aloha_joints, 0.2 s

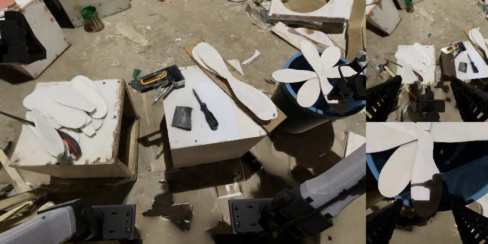R joints -46 135 110 -62 -9 -46, 339 -549 18, 14 7 -99, -1 -100 -7, 93. L joints 13 76 98 -84 7 10, 274 274 307, 47 -1 -88, 1 -100 1, 94. Camera 43 7 545, 39 -3 -92, -4 -100 2
[0.223, 1.334, 1.718, -1.463, 0.116, 0.171, 1.00, -0.807, 2.350, 1.918, -1.088, -0.151, -0.804, 0.99]

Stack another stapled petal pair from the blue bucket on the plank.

[0.223, 1.334, 1.718, -1.463, 0.116, 0.171, 1.00, -0.790, 2.347, 1.867, -1.001, -0.145, -0.770, 0.99]
